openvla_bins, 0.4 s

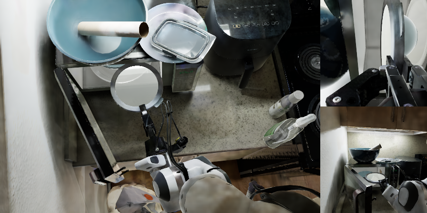R -59 9 992, -32 -91 27, -1 29 96, 15. Camera 1126, 0 -29 -96

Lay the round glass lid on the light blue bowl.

114 97 139 129 128 130 0
